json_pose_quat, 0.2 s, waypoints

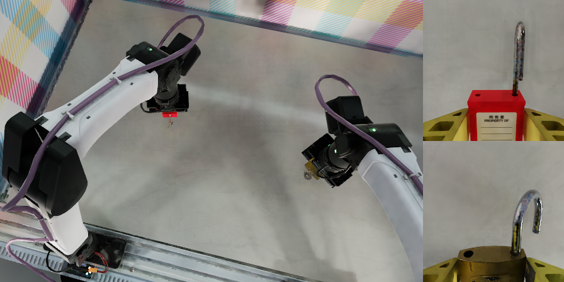R 321 -220 89, 4 -7 -100, -64 -77 3, 48. L 391 186 79, 9 9 -99, 29 -96 -6, 38. Camera 142 16 748, 26 6 -96, 23 -97 1
{"right": {"position": [0.321, -0.220, 0.089], "rotation": [0.027, 0.940, -0.339, 0.029], "gripper": 0.048}, "left": {"position": [0.391, 0.186, 0.079], "rotation": [0.039, -0.987, -0.144, -0.053], "gripper": 0.038}}

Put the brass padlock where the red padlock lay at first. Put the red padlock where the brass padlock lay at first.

{"right": {"position": [0.372, -0.260, 0.099], "rotation": [0.014, 0.946, -0.323, 0.033], "gripper": 0.004}, "left": {"position": [0.442, 0.229, 0.089], "rotation": [0.011, -0.990, -0.093, -0.106], "gripper": 0.000}}
